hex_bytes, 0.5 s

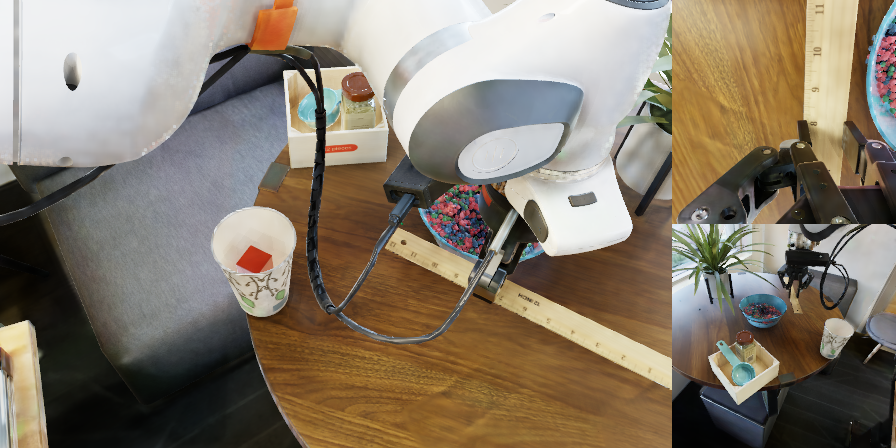R 159 550 342, -3 100 0, 52 1 86, 30. Camera 639, 0 80 60, 100 0 0

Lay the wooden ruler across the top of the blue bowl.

B24C2987C7FF7FC584FFF
